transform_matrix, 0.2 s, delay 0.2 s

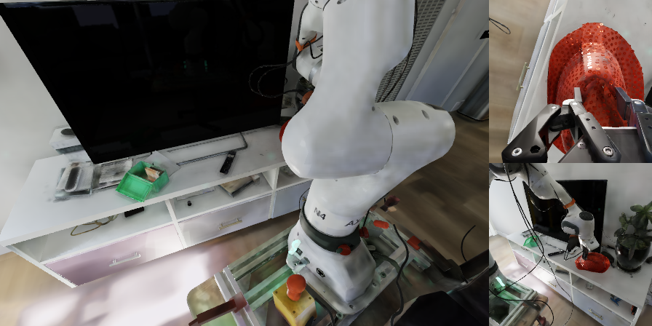R 439 -376 357, 27 13 -95, 94 19 29, 43. Camera -129 297 898, 62 -38 -68, -52 -85 0
matrix: -0.220 0.938 0.270 0.439 0.973 0.190 0.133 -0.376 0.073 0.292 -0.954 0.357; gripper: 0.043

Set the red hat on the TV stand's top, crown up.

matrix: -0.061 0.998 0.034 0.479 0.998 0.060 0.033 -0.381 0.031 0.036 -0.999 0.323; gripper: 0.004
